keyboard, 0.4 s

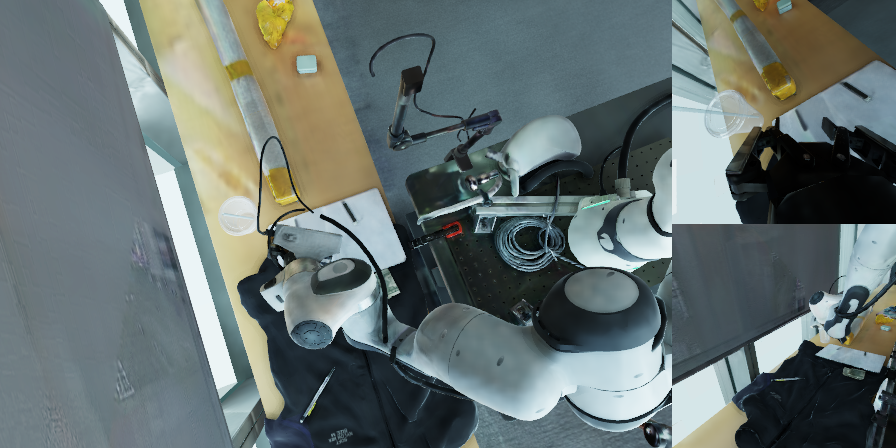R -91 995 135, -14 78 61, 96 27 -12, 75. Camera 1076, 0 99 16, 100 0 0

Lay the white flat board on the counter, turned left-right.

> d4 s44 k2 e14 j8 x1
